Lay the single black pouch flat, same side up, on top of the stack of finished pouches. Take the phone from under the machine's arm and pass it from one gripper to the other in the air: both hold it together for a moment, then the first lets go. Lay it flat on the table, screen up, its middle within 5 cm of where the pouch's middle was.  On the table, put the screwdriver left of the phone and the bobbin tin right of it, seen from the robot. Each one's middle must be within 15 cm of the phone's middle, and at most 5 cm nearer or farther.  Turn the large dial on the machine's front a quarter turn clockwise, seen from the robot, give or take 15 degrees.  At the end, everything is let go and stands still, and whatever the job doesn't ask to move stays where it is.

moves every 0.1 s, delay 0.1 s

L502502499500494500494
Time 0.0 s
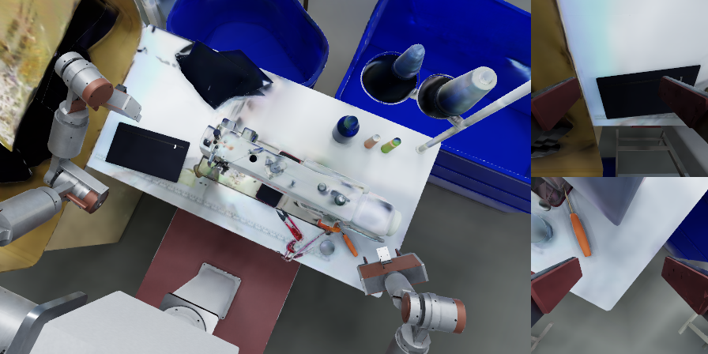C583 R578764225512596525595482526084e577745146 L391760329499600499592500460084e361738277

L502505497500489501495
L506509495500480501486
L508512493500471500487
L510513492500467500482
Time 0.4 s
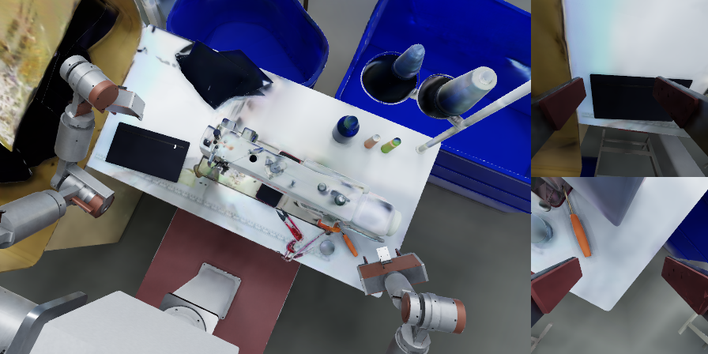C583 R578764225512596525595482526084e577745146 L393763328500600499599500484071e366739274

L511514491500466501485
L511515491500465501482
L511515492500464500486
L510513492500464500483e517504482
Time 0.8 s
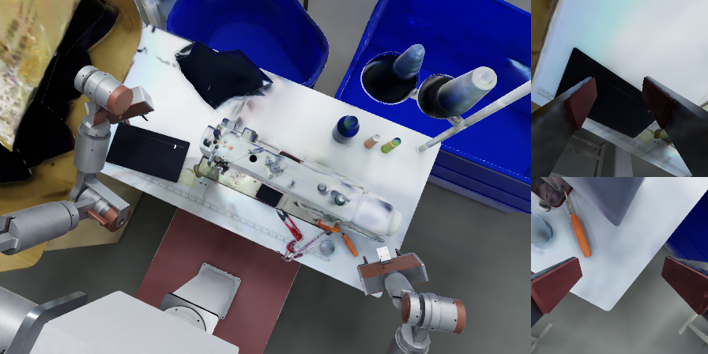C583 R578764225512596525595482526084e577745146 L398768325500600500593500538047e377742265

L509512492500465500487e513503485
L508512493500466500493
L507511493499467500500
L505508494499473500500e506501491
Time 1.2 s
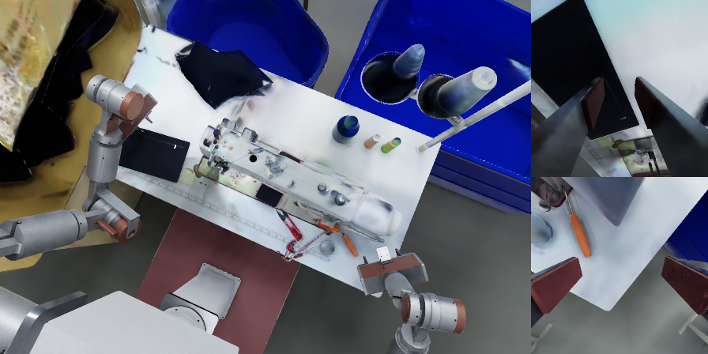C583 R578764225512596525595482526084e577745146 L403772322501600501559499581032e385743257

L504506495500478501500e497503496
L500505497500485501500
L500504497499491500500
L500503498499495500500e492502502
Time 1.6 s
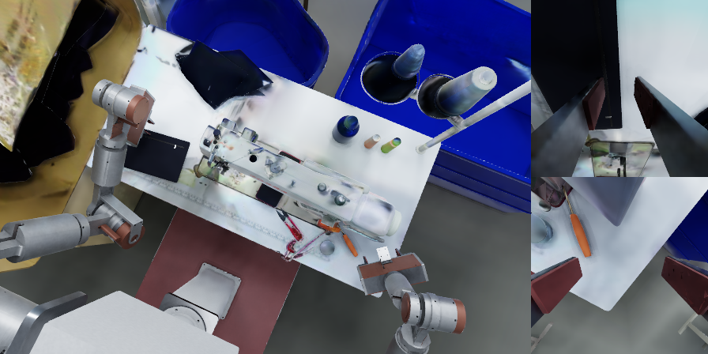C583 R578764225512596525595482526084e577745146 L405774320501600501532499595031e387743255

L499502499e490503504
L496502500
L498501499
L498501499
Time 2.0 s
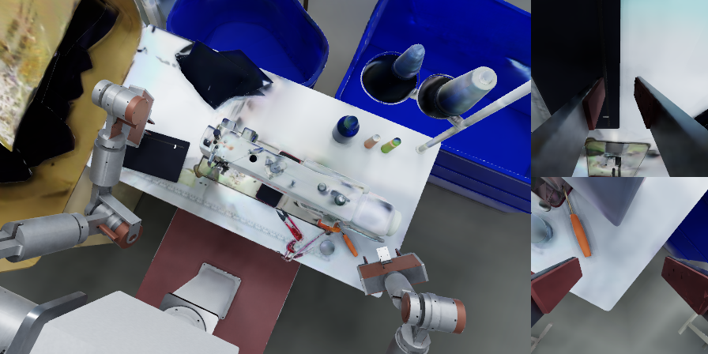C583 R578764225512596525595482526084e577745146 L405775320501600501528499596031e386744255

L498502500
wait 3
L500509499
L499518499500501500500
L499518499500501500495e480508499
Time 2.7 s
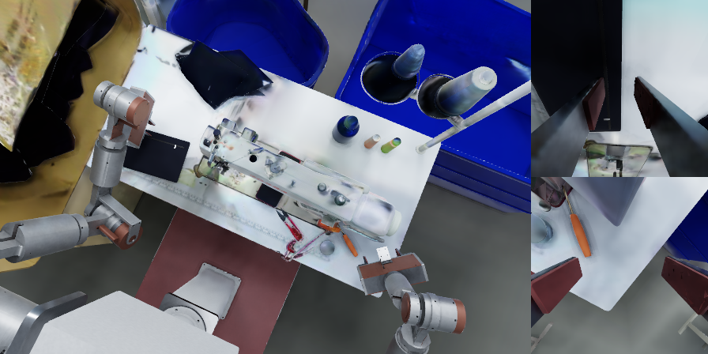C583 R578764225512596525595482526084e577745146 L405778320501600500529499596031e385744254

L499516500500500500495e477508503
L498513500
L499511500
L500506500
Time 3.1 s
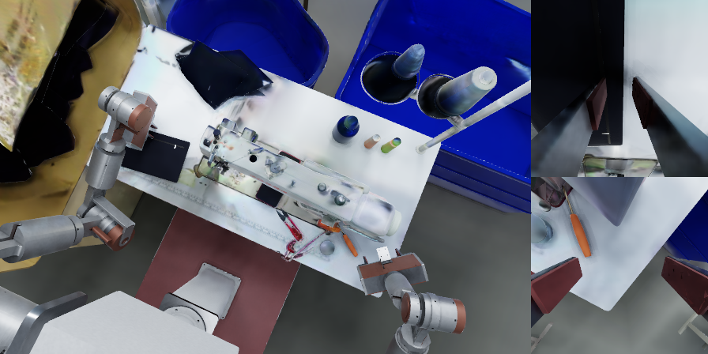C583 R578764225512596525595482526084e577745146 L404784320501600500529499596027e379747253

Le492501504
L500500500500500501473e492501504
L499500500500500501473
L500500500500500500492
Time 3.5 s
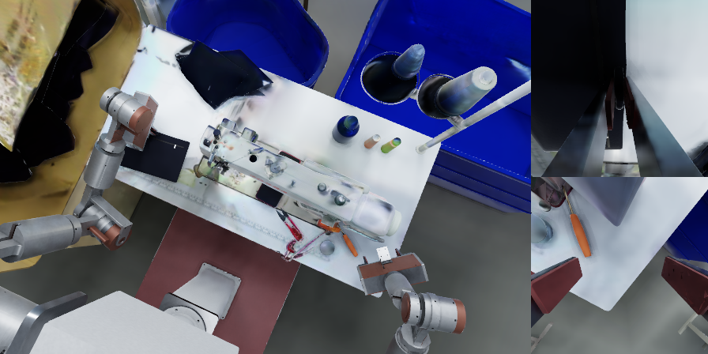C583 R578764225512596525595482526084e577745146 L405785320501600500529499596009e376747254

L500500500500500500492
L500500500500500500492
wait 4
L506494505500503500492
L512487509501506499492
L524476517502512499492
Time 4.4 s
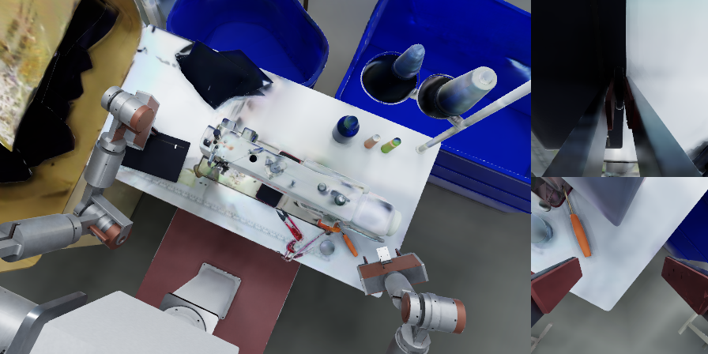C583 R578764225512596525595482526084e577745146 L406784321501600500532500595008e377746257

L532468523502516499492e503480538
L535462528503515498492e504475544
L535460531504515499492
L534460532504509498492
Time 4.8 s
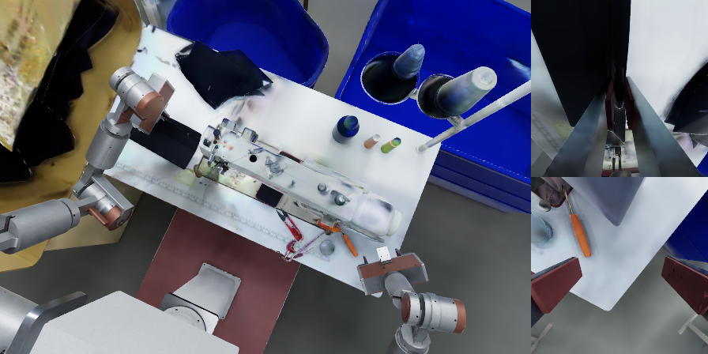C583 R578764225512596525595482526084e577745146 L419770331503600503552496585008e380737270

L534459534504502497492
L533459534504500497492
L532460533504500497492e511462532
L529467531504500497492e506465529
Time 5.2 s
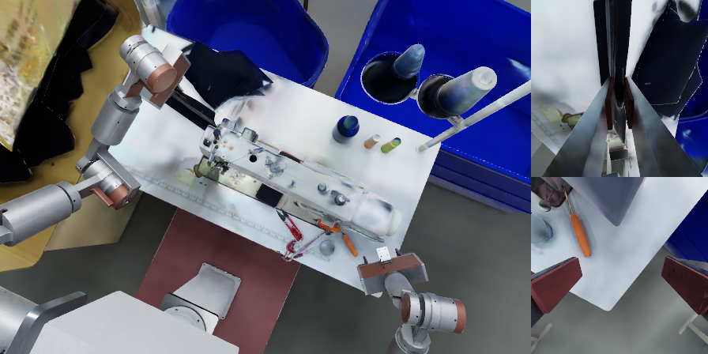C583 R578764225512596525595482526084e577745146 L434753344507599509556489582008e388723283

L523475528504500498492
L521493526504500498492
L520510525504500497492
L519518527505500496492e494494508
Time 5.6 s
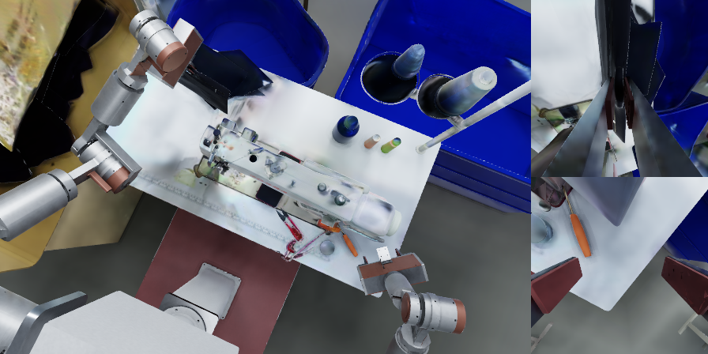C583 R578764225512596525595482526084e577745146 L444747357510598515555482582008e391712292

L518524527505500497492e493495508
L516526525504500498492
L517526525505500497492
L515525522503500497492
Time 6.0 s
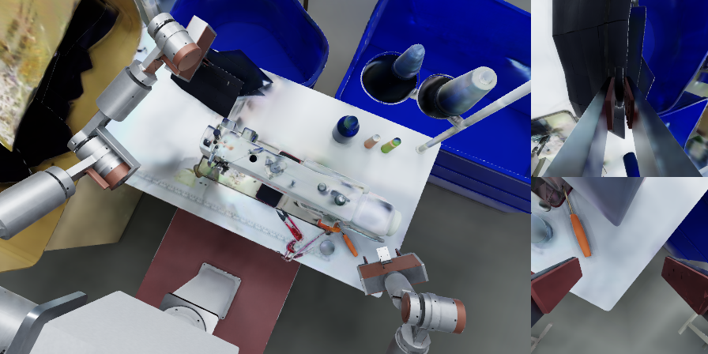C583 R578764225512596525595482526084e577745146 L452758368515597521554474580008e390710294

L513524519501500499492
L512523518502500499492
L512524517e504483508
L510518513e504482509
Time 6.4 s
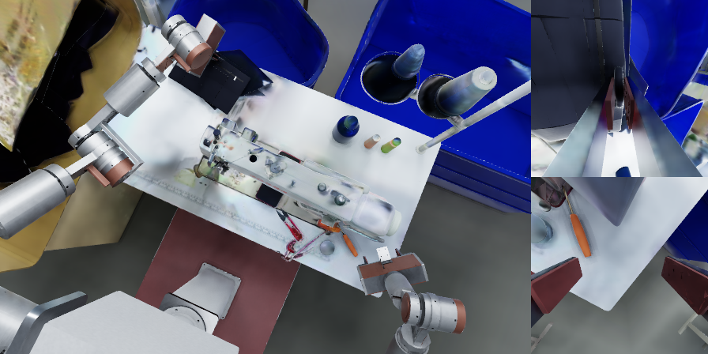C583 R578764225512596525595482526084e577745146 L458768376517595524553470579008e393706295

L505512510
L504504505
Le498503500
L500500500501501500518e497505499
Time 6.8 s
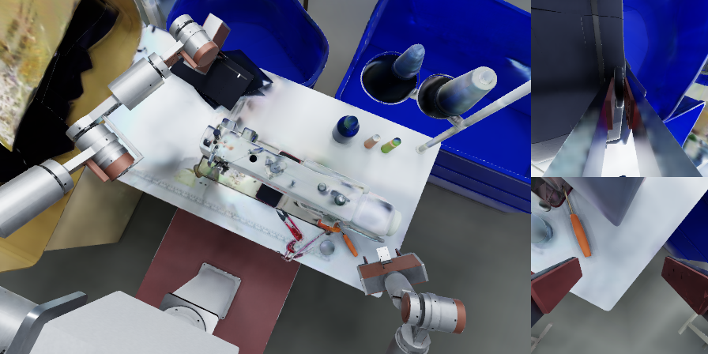C583 R578764225512596525595482526084e577745146 L460773380517595525553470579008e395699298

L500500500501500500518e497505499
L500501500500500500508
hold
hold
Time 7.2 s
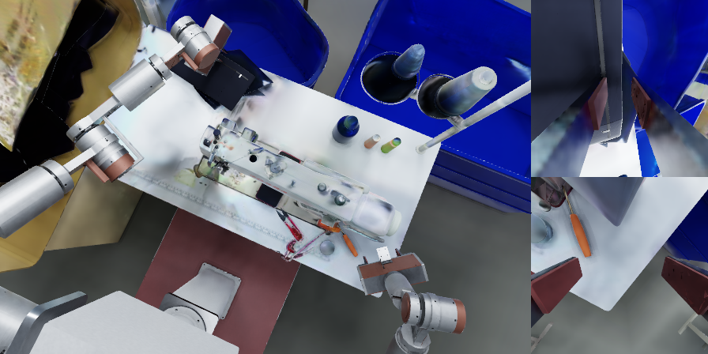C583 R578764225512596525595482526084e577745146 L461773379518595525554469579025e395700297

hold
hold
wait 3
R490503498499502501500 L498490498500501500500
R480506496498503501500 L495481496499503501500
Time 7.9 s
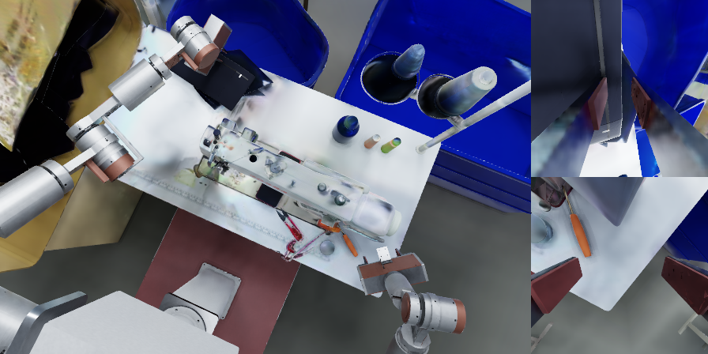C583 R577764225512596525595482525084e576746146 L461772379518595525554469578025e394700298

R464510494497506502500 L487480492496510504500
R450514493496509503500 L479479489493516506500
R444514498496511503500 L473485487491522506500
R441513503498513502500 L469491485489527507500
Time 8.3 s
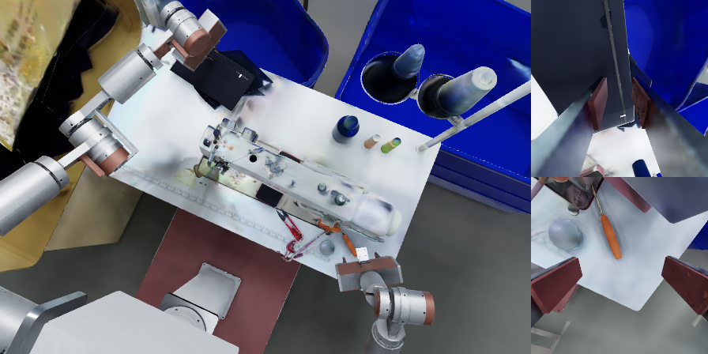C583 R561769223511598519598486514084e565750150 L454764375515598515571479568025e391697301

R443508514502515501500 L469494481488530506500
R449504523505517500500 L473494478489531504500
R449499530510519499500 L477495476490531502507
R446496533514521499500 L479496473490532500507
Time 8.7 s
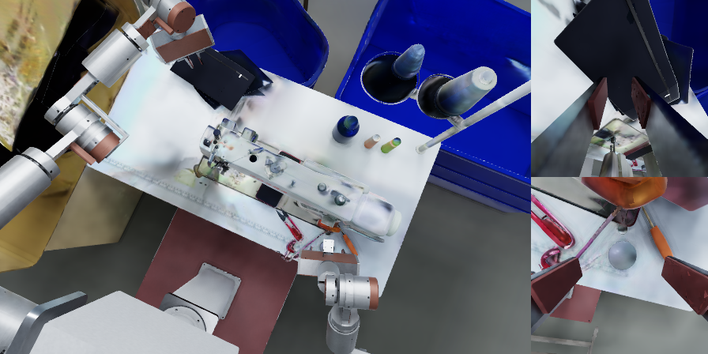C583 R538772229515597521598487488084e545754158 L442761366509599493595493529027e388689306

R448495536517520499500 L483497471489532499510
R449494538519518499500e456500502 L485498469489533499509e497497502
R452495542520517500500e463499501 L488499467490533497512
R457497545521515500500 L491500465490533496509
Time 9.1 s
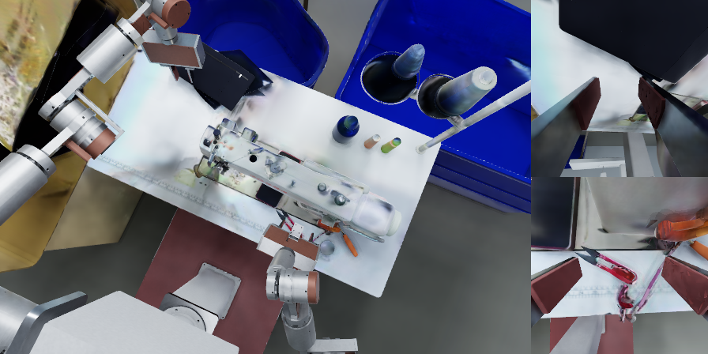C583 R516769246525588540589495455084e525755160 L434760353502597474597492479043e385689307

R462499544521513501500 L492502456492533494517
R466501541520511502500 L492503447494533492514
R476505532515508501500 L490505442500530492519
R486508523510505501500e503499506 L490507440505525492515
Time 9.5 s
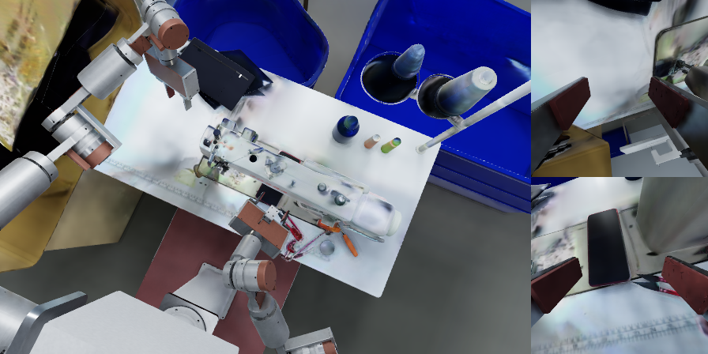C583 R501769264533574559579513440084e514754160 L431759334496594466574480436068e379703302

R495511513505502501500e512501507 L489508441509523491511
R503512507 L488511442511520491506e469555463
R504509503 L489510450511516492500e474544465
R502504502 L490509457511513493500
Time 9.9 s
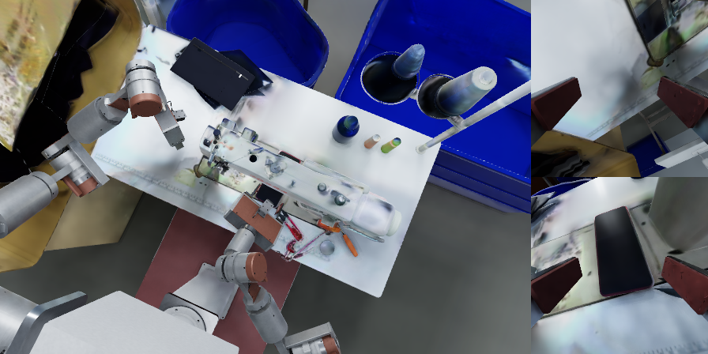C583 R498774269534571562577518438084e515754161 L427762309500598481546483413083e365726290

R501502501 L492506471508508495500
Re509500506 L495505481505505497500
Re509500506 L497502492502502499500
L499500498
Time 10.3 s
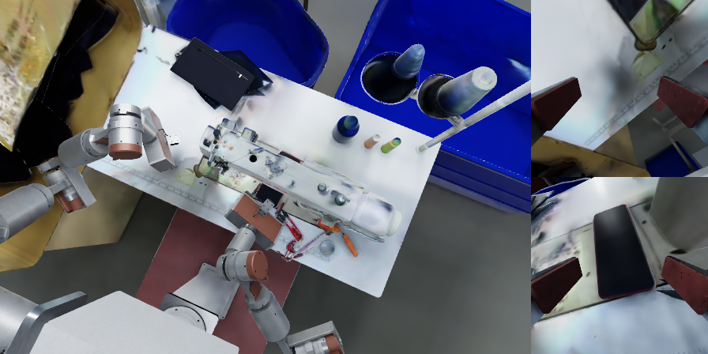C583 R499775269534571562577518438084e517754162 L423765298504600491535491407083e358735283

hold
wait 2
R503504501
R507507503
R506511506
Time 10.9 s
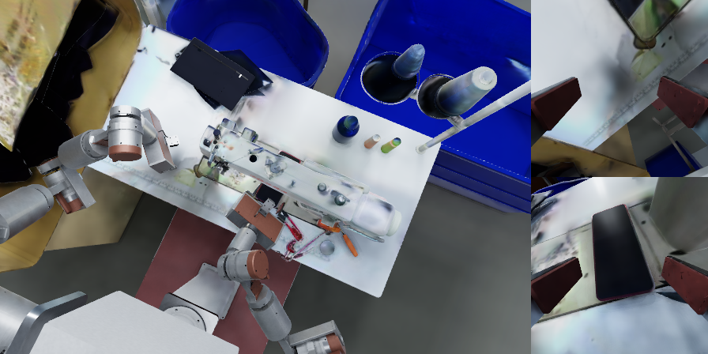C583 R499776269534571562577517438084e518754162 L423765298504600491535490407083e358735282

R505515508
R499508507e506499508
R493500506e502497511
R493501501497493494500
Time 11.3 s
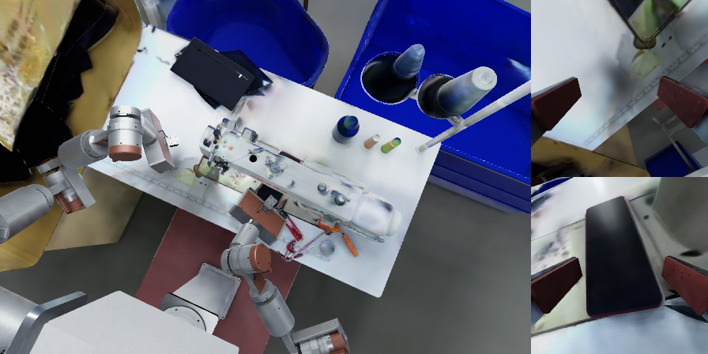C583 R501781272534571562577517438084e521754163 L423765298504600491535490407083e358735282

R495505497493486488500
R498508497494488490500
R500510498497493493500
R500506499499497497500
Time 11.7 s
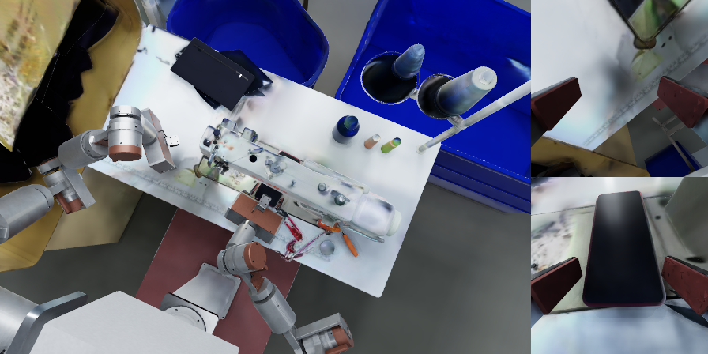C583 R498783271534571562586503450084e523754166 L423765298504600491535490407083e358735282

hold
R500500500500500500480
R500500500500500500480
R500501500500500500488
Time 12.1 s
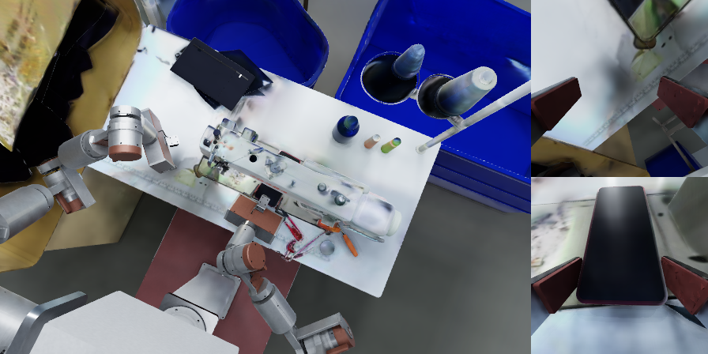C583 R498784271534571562588501452077e524754166 L423765298504600491535490407083e358735282

R500500500500500500488
R500500500500500500488
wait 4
R497492499500498500490
R494483498500497500490
R488491499500491500490 L503503491501506502500
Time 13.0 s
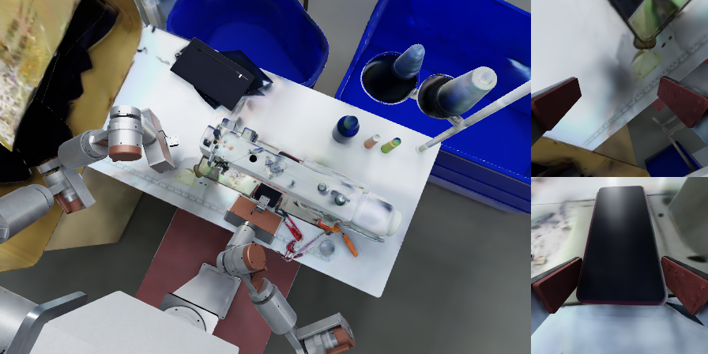C583 R497782271533571562588500453077e525754166 L423765298504600491535490407083e358735282

R482501502500485500490 L506505481502511503500
R487494491498477500490 L511507466503518504500
R494483480495471499490 L516509453504525505500
R505479468493470499490 L520505447504527505500
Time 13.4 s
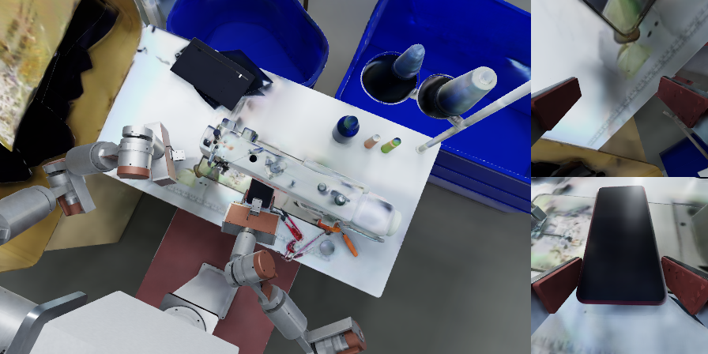C583 R491778268514573567598499480077e535754164 L426767287497600495515496401083e362736281

R512475461493470500490 L522501444503528504500
R508486460493471501490 L526491456501529499500e536506480
R503495461494470502490 L530483466498529496500e535502483
R488498468499470503490e539491480 L537483473496530492500
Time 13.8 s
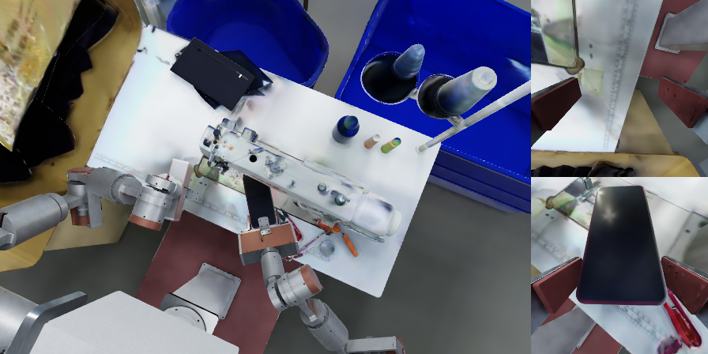C583 R493771251484579559596500527077e558752161 L436766267494600500472499404083e376737276

R475497477503471504490e526494483 L542483477495532488500
R469498483505475504490 L544491480497525491500e524496491
R472497488507479504490 L545499482498519494500e530500482
R480497492506485503490 L538499487499510498500
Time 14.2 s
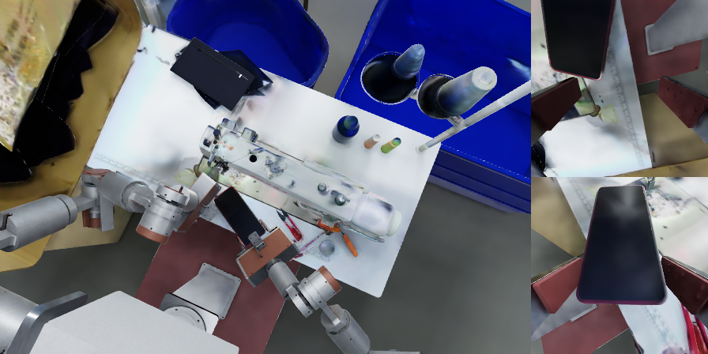C583 R482769242457574551577501564077e570748155 L454761257506600495435500424083e386734274

R487499494503491502490 L530497493501503501500
R494500497502496501490e495503493 L518502497
R498499499e492505492 L508507499e506506487
L502507499e502509485
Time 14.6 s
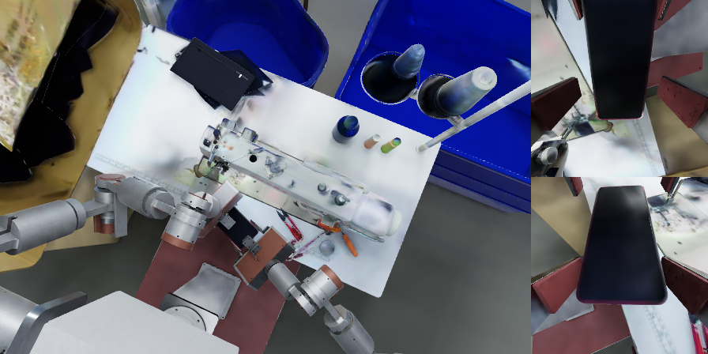C583 R478768241449571549569499572077e572748153 L465761254506600495430501428083e395732270

L500504498
hold
hold
hold
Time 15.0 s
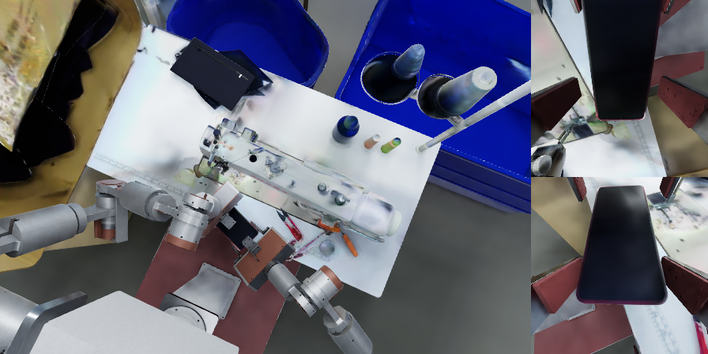C583 R478769240449571549569500572077e571748152 L465763254506600495430501428083e395734267

hold
L500505498500501501500
L500509497
L500511498
L500513499e496510487
L500512499e496511485
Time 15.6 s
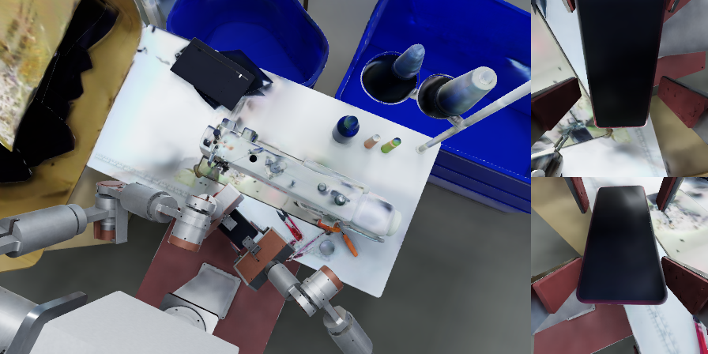C583 R478769240449571549569500572077e571748152 L465767253505600495430500429083e395735266

L500512498
L500507499
hold
L500500500500500499483
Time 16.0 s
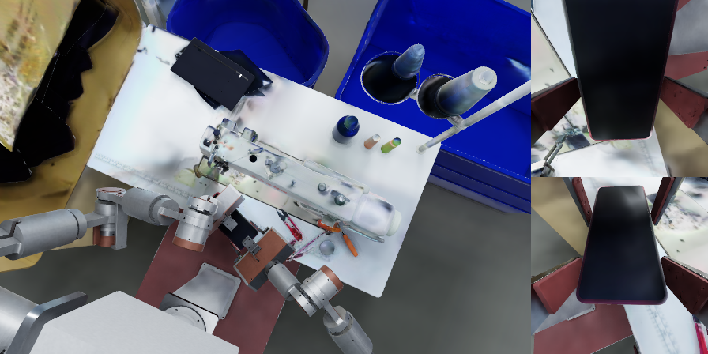C583 R478769240449571549569500572077e571748152 L465770253505600495430500429083e393738263

L500500500500500499483
L500500500500500500490
L500500500500501500490
L500500500500500500490
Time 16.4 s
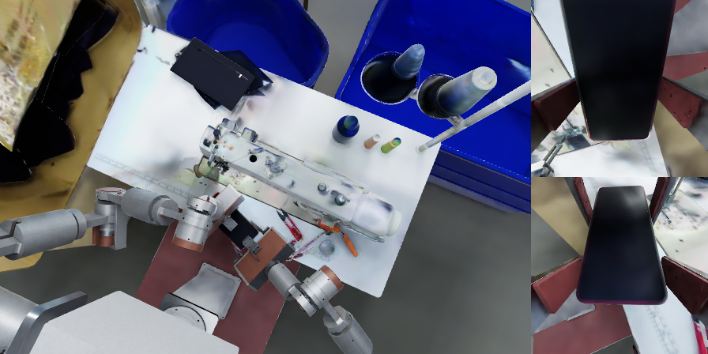C583 R478769240449571549569499572077e571748152 L465770253506600495430500429077e393738263

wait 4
R500500500500500500514
R500500500500500500508
hold
hold
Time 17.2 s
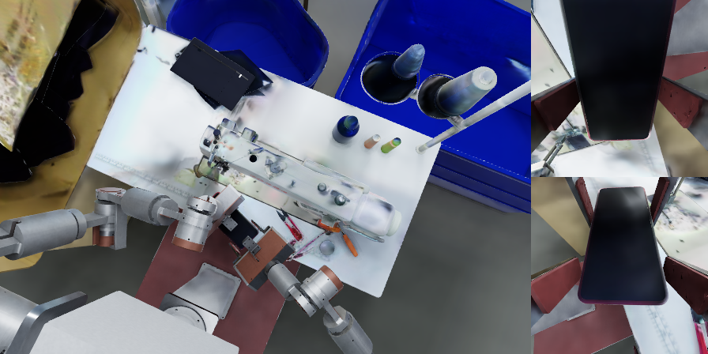C583 R478769240449571549569500572084e572748152 L465770253506600495430500429077e393738262

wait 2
R507494496
R513487491
R521489492499501502500 L491502502499497500490
R527494495498501503500 L482503505499495500490e487512489
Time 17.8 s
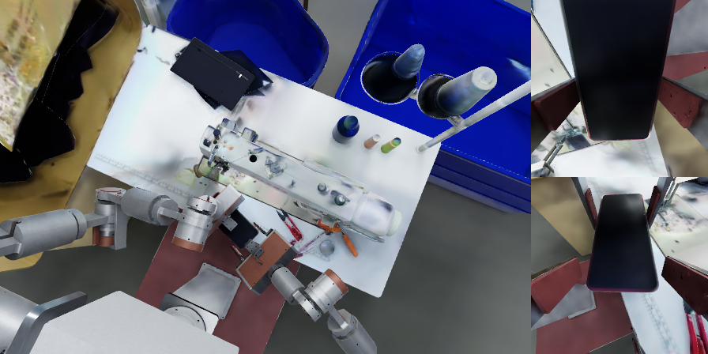C583 R481765238448570549569500572084e575747150 L465770253506600495430500428077e392739262

R535504498498502503500e517493471 L467506509498490501490e476518485
R543512501498503503500e517492463 L454509511496485502490
R552510493500505501500 L448509518495483503490
R557504483503506499500 L447508522494483504490
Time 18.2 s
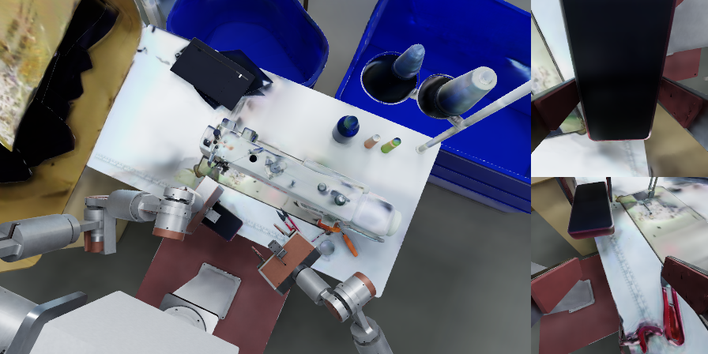C583 R497766237447569550571504570084e583742138 L450773257505599491444496417077e381745258

R562503479504506498485 L450504531493483505490
R562502478505507497485 L454501537492483505490
R563504480505508496478e515466437 L457498539493482504490
R563506481505507497482e510464441 L457495540494480503490
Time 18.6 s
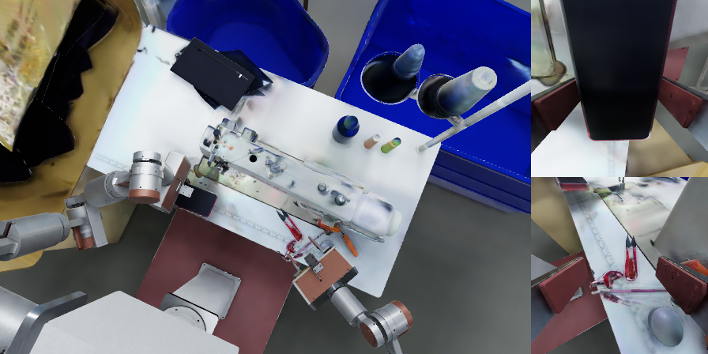C583 R523767230454566560578497563066e595729114 L429775271502598481468483407077e368748260

R563510487505507497478 L462496542497473504490
R561513494505508497483 L468498543500468505490e482496511
R553513500504507497489 L478502540502466506490e488496508
R543512505504505498493 L486505535504465507490
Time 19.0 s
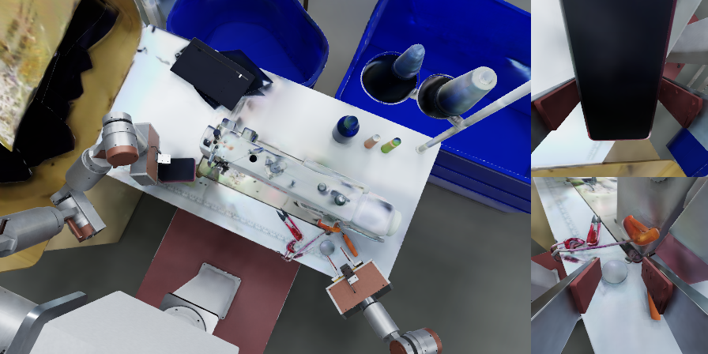C583 R549771226464563569583488554039e599716096 L413774289504598479512479403077e360747263

R530508505503503499500 L490505528506465506490
R518505503501502499500 L491505522507465505490
R509503502e496503498 L490504515509466504490
R502500501e496504498 L490503508509467502490
